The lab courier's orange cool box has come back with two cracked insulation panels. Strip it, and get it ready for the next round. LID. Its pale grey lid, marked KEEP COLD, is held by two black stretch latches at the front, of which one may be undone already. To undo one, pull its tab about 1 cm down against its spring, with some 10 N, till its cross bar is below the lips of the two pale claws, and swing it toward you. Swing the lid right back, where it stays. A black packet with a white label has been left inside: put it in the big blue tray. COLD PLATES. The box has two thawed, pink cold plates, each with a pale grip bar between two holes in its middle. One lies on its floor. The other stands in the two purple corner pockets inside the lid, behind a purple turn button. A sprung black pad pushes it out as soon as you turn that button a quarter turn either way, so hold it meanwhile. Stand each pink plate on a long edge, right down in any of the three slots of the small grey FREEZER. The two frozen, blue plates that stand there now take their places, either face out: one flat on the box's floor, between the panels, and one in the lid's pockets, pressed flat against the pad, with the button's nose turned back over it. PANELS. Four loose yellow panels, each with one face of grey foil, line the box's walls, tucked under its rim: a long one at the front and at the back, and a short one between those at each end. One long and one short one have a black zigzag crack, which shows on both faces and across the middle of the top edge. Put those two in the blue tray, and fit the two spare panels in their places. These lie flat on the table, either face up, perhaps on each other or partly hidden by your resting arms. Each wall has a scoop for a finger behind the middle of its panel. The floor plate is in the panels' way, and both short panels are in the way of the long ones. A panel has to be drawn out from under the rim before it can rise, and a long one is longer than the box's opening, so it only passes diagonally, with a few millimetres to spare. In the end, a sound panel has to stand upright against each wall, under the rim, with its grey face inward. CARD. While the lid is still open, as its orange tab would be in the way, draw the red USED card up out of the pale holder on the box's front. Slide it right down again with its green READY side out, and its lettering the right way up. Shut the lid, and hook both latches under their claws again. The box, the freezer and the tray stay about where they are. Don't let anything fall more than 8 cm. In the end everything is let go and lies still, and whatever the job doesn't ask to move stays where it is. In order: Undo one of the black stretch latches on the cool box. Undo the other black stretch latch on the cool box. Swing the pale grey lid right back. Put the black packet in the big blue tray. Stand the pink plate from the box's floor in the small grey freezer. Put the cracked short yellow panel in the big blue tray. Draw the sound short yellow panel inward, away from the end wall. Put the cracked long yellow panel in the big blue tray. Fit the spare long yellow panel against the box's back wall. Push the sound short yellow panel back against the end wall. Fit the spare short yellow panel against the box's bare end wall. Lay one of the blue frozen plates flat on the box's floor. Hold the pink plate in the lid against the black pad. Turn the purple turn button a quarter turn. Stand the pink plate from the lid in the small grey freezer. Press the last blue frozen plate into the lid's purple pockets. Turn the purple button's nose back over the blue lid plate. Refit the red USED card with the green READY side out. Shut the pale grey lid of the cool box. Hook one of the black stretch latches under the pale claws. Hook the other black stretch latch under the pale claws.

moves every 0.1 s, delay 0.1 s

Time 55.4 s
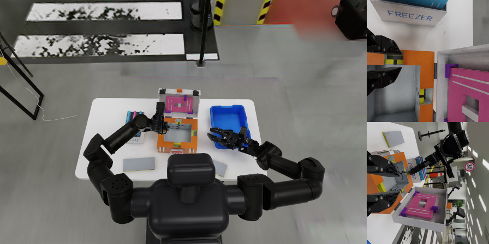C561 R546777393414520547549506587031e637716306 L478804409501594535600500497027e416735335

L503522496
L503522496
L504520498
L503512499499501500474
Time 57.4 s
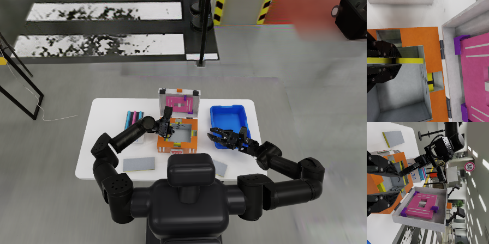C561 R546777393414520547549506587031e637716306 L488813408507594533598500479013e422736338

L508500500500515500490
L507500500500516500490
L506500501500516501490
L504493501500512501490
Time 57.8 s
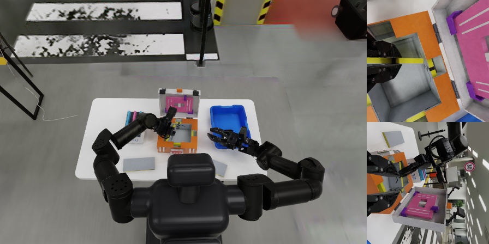C561 R546777393414520547549506587031e637716306 L492813408516594531589500455013e423732342

L503486500500508501490
L502468502501504500490
L501454503
L500449505
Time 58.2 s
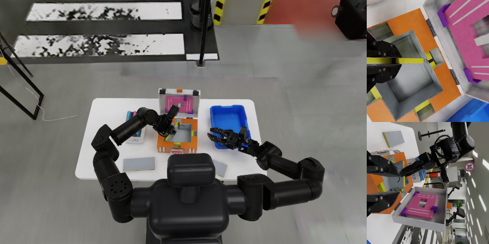C561 R546777393414520547549506587031e637716306 L493802406517594529586500449013e423727344

L500451504
L500464504
L500475504
L499488502
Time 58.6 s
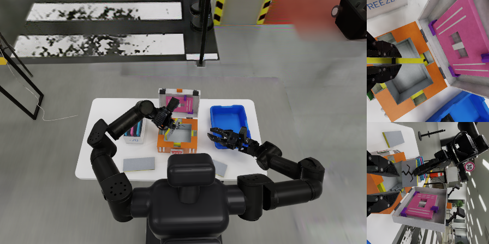C561 R546777393414520547549506587031e637716306 L493789407518594529586500449013e422722346

L499495502
L499498502
L499498502
L499498502
L499498501
L499498501
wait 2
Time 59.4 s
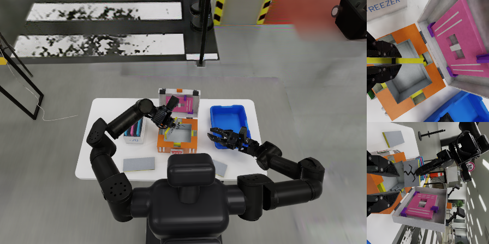C561 R546777393414520547549506587031e637716306 L493787408517594529586500449013e422720346

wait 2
R500500498504500499505 L502493499499499498490
R499500497509500497505 L503485498498499497490
R497503494518501495500 L508486496494499490490
R495503491526501494500 L514491492489498483490
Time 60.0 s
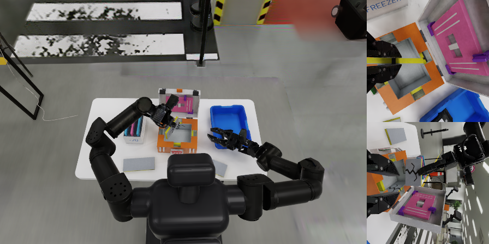C561 R546776392415517549549494587035e636717306 L495783406522594526586494449013e421720346

R496505488529501493500 L515494489486496479490
R497505490531502492500 L518494487485496476490
R497504491531502492500 L518494487484496475490
R496502491531501492500 L518494487484497476490
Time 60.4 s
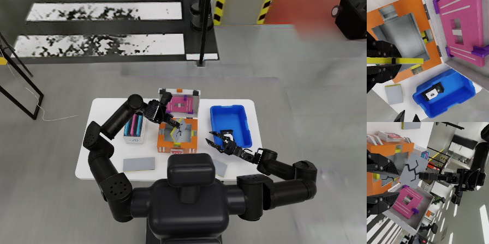C561 R543777387417503555547450573036e634723307 L503779401552585509579456457013e419722344

R496501491532501493500 L518494487484497476490e497509494
R496501492532502493500e494516495 L519494487484496476490e498511494
R496502492531502492500e495514493 L517497487484496477490
R497500492532502493500 L519496486484496476490
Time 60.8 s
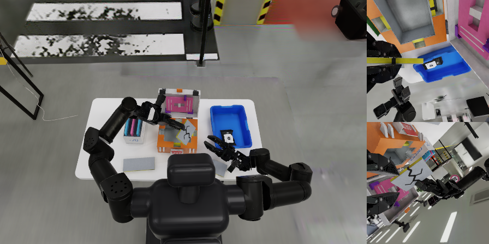C561 R541779381416485553537414534036e631730306 L512775395582557493554419477013e419728341

R495499492529501494500 L517496488486497479490
R495501492525502494500 L514497489488498482490
R497500495517501496500 L511498493492499488490
R497499496509500498500 L507500495494499493490e501501500
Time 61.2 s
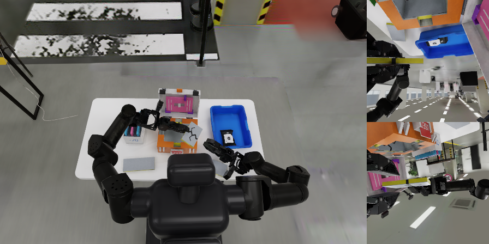C561 R540779378415474547530405502036e630733305 L517773391593534489533406492013e421734339

R499499500505501499500 L504499498497499496490e498497501
L500503499
hold
R499498500
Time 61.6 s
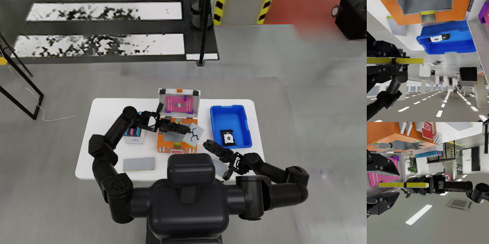C561 R540779378415473546528404496036e629733305 L519772390595529488529404496013e421734339

R499498500
hold
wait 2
R493497504
R486495507
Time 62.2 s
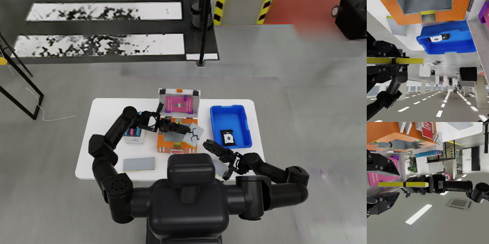C561 R539779378415473546528404496036e629734305 L519772390595529488529404496013e421734339

R481492509500499501500
R480492510
R483493510
R486494508
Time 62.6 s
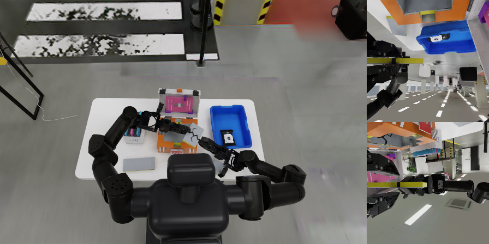C561 R532777381415472545529404496036e627736307 L519772390595529488529404496013e421734339

R493497505500500500465
R498498502500500500465
R500500501500500500476
R500500501500500500488
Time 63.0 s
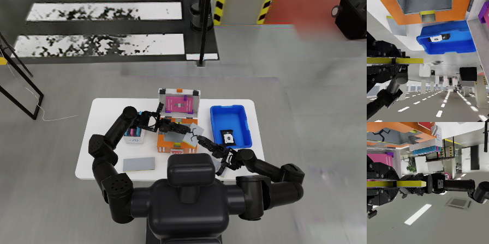C561 R529775383415472545529405496013e626737308 L519772390595529488529404496013e421734339

R500500501500500500488
R500500501500500499488
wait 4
L500500499500501500523
L500500499500501500523
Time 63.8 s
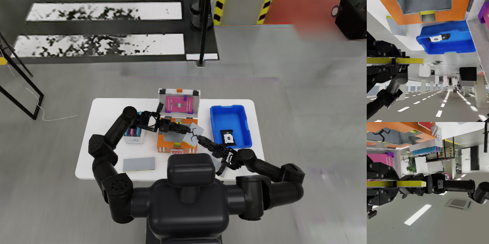C561 R529775383415473545529404496013e626737308 L519772390595529488529404496014e421734339

L500500500500500500519
L499502501500500501507
L499502501
hold
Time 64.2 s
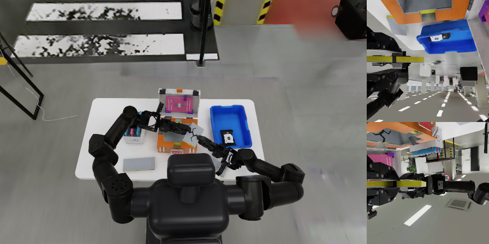C561 R529776383415473545528404496013e626737308 L519772390595529488529404496035e421733340

hold
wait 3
L487496501
L475493503
R505501504497502499490 L456491508503499502500
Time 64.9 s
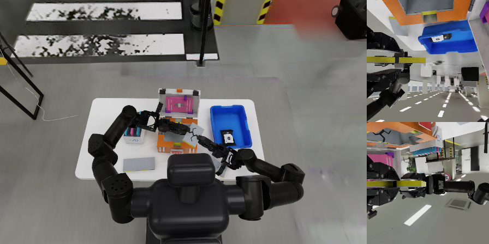C561 R529775383415473545529404496013e627736308 L516771389595529487529404496035e420732340

R509503508495504497490 L445490508505500504500
R519507518491508492490 L442497508509501509500
R527509525487512489490 L445504506513501513500e469474488
R533509529486514488490 L447506503515502514500e467474484
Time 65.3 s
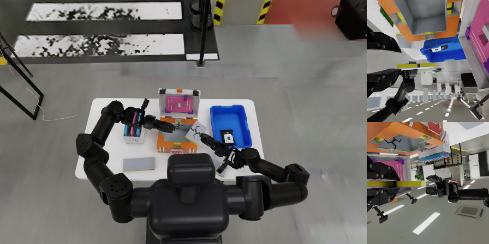C561 R537778391419489558519402507013e631730305 L492771392590542490540410484035e410724336

R532510528484513488490 L445510501515503515500
R532509529484513488490 L447508502515503514500
R532507531485514487490 L447508502515503514500
R532507531485514487490 L454506502513503513500
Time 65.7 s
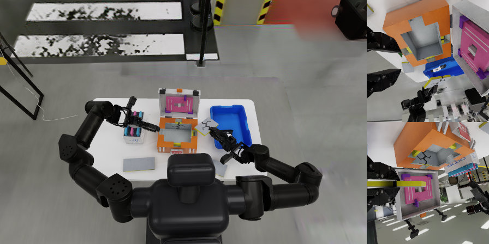C561 R552784404434520573504404529013e636721303 L468776393578562498557426464035e399716328

R532505531485514488490 L460506501511502511500
R533506531485514488490 L474504500508502507500
R532505532485514488490 L483503499504501505500
R532505533485514487490 L494500500
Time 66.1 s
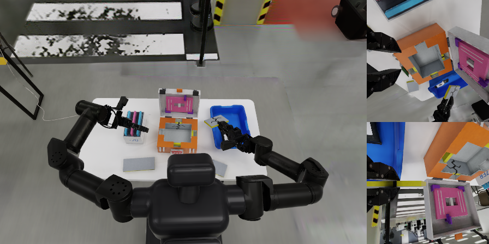C561 R567790416458550576495415553013e636718305 L456778393570571503564438455035e393713323

R531504533486514488490 L498499501
R533504534486514488490e485521523 Le498494499
R535506534485514487490e480523529 Le498493499
R529513529488513490490 L498500500
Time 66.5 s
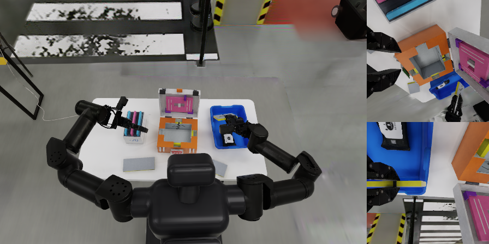C561 R579793427481570568492429570013e632723312 L456778393570571503564439454035e393712322

R523521524491510492490
R513539511494506496490
R506546505499502499490
R503543498
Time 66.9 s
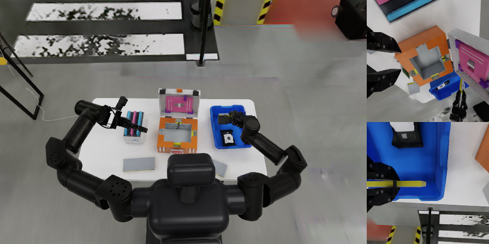C561 R586806436495578563495437578013e624730322 L455778393570571504565439454035e392711322

R504534497
R503522499
R502519498
R501511499
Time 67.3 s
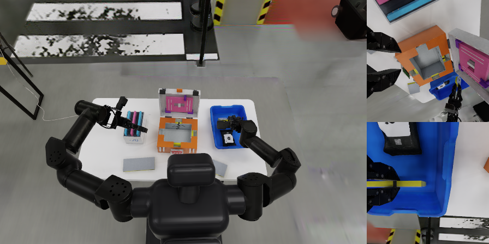C561 R587815435495578562495438578013e621734322 L456778393570571504565439454035e392711322

R501505499
hold
hold
R500501499499500500515
R500501499499500500515
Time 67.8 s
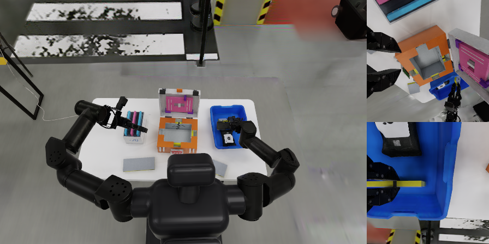C561 R587817435495578562495438578014e620735322 L456778393570571504565439454035e392711322

R500501500500500500513
R500500500500500500505
hold
hold
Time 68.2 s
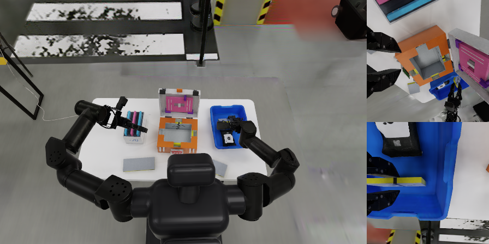C561 R587817435495579562495438578027e620735322 L456778393570571504565439454035e392711322

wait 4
R500493495
R501487489
R500476487
R499468486
